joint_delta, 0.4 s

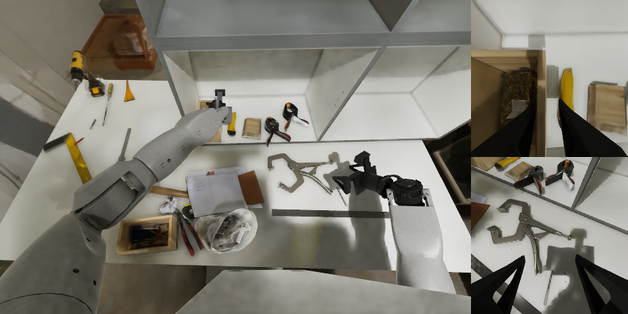R joints 21 -17 -18 111 13 -37 53, 448 -356 114, 61 35 -71, 50 -87 0, 85. L joints 42 26 -59 -70 83 34 -42, 748 122 91, 58 -2 -82, -2 -100 1, 36. Torso joints -66. Base. Head 0 62. Camera 159 60 798, 47 0 -88, 0 -100 0

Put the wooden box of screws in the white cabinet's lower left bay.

R500500500500500500500501 L491529524403537532436501 B500500500
